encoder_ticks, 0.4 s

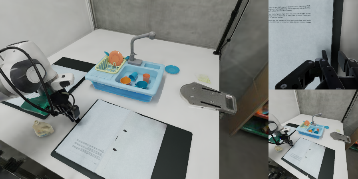R joints 31 40 -22 -137 -13 169 29, 448 9 43, -3 -28 -96, 4 96 -28, 27. Camera 223 -369 559, 67 29 -69, 39 -92 0
2398,2499,1797,484,1902,3967,2382,27

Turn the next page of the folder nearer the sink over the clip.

2382,2526,1805,483,1897,4013,2371,28
